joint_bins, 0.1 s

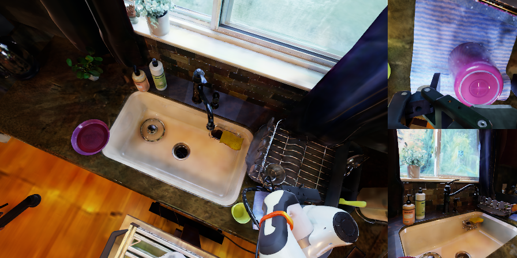R joints -28 7 -11 -137 2 144 121, 386 -311 70, 0 0 -100, 30 -95 0, 90. Camera 306 55 912, 31 13 -94, 41 -91 1

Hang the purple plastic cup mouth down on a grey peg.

128 128 128 128 128 128 128 242
